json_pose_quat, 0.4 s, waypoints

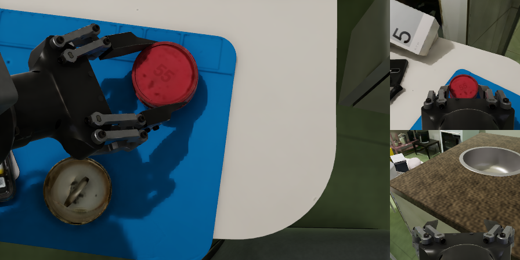R 296 -441 236, 74 32 -59, 40 -92 0, 90. L 302 222 33, 31 -66 -69, -90 -43 0, 55. Camera 167 188 715, 13 1 -99, 2 -100 -1
{"right": {"position": [0.296, -0.441, 0.236], "rotation": [0.090, -0.874, -0.180, -0.442], "gripper": 0.090}, "left": {"position": [0.302, 0.222, 0.033], "rotation": [0.212, 0.777, -0.490, 0.334], "gripper": 0.055}}

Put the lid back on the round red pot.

{"left": {"position": [0.302, 0.223, 0.030], "rotation": [0.213, 0.776, -0.489, 0.336], "gripper": 0.047}}
